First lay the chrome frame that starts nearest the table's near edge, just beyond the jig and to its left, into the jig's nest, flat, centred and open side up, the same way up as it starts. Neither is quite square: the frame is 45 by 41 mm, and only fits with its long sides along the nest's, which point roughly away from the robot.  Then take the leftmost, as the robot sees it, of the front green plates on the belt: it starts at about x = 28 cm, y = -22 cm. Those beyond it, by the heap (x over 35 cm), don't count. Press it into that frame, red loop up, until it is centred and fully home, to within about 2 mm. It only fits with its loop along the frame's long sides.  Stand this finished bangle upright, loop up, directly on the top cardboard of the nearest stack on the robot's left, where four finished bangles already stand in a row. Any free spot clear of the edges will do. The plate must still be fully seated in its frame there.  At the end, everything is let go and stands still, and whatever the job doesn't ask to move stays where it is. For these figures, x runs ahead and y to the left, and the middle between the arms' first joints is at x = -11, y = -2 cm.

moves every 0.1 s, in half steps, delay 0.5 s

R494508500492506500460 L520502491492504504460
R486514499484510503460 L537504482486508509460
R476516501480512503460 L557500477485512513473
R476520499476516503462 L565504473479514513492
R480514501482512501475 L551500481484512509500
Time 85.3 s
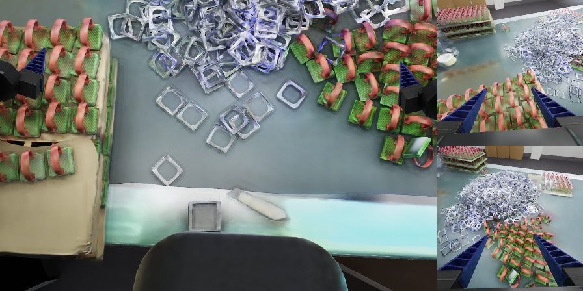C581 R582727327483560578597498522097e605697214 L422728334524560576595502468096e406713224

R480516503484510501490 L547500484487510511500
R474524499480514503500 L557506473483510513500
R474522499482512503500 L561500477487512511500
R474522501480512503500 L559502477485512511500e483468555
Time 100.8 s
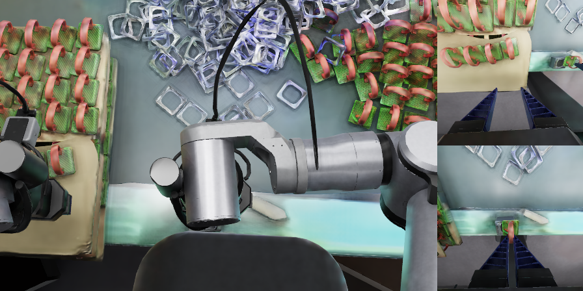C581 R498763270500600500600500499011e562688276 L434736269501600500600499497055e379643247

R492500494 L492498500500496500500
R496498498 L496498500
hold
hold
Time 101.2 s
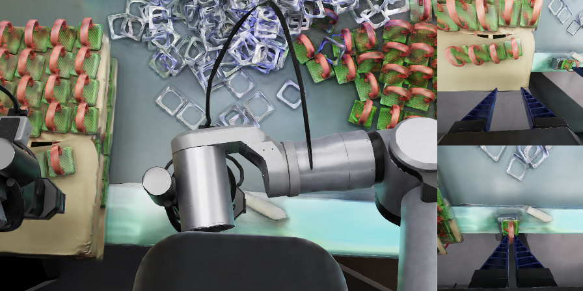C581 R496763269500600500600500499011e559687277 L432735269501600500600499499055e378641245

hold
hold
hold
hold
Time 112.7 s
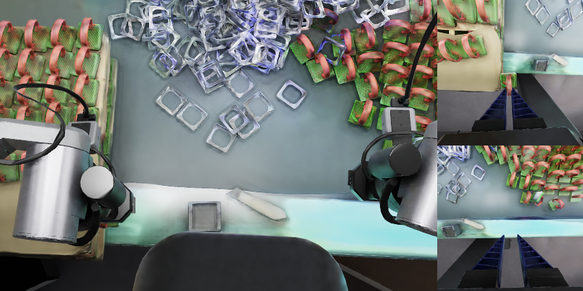C581 R563744278500599514600500496030e616650244 L453737268501600500600499504011e391655267

L466508498
L472514497
L474516495
L478514497
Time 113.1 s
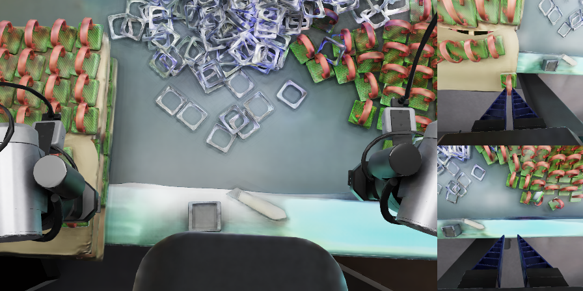C581 R563744278500599514600500496030e616650244 L441737268501600500600499504011e382648255

L482510497
L484508499
L486506499
L488506499
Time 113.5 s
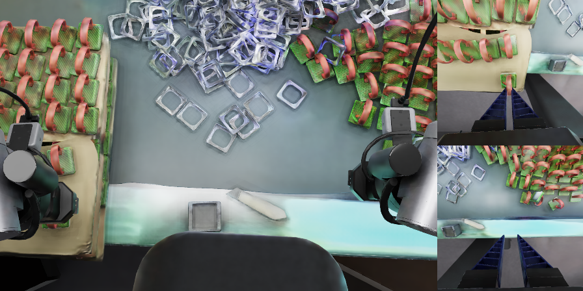C581 R563744278500599514600500496030e616650244 L435740268501600500600499504011e379645249

L488506499
L488506499
L492504500
L496502500
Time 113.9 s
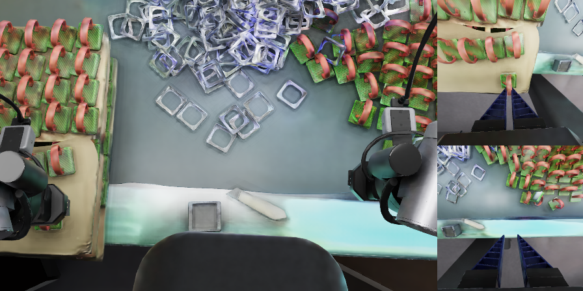C581 R563744278500599514600500496030e616650244 L433742267501600500600499504011e379644247

hold
hold
hold
L498500502
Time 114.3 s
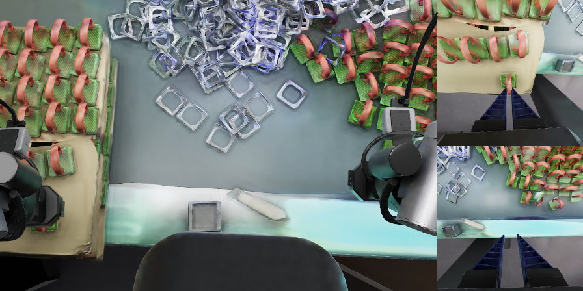C581 R563744278500599514600500496030e616650244 L431743267501600500600499504011e378643245

L498502502
L498504500
L500504500
L500504500
L502506500
L502506500
L500504500
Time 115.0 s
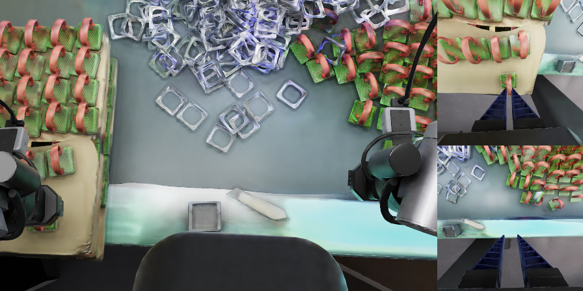C581 R563744278500599514600500496030e616650244 L431743267501600500600499505011e378643245

L500504500
L500500500
hold
hold
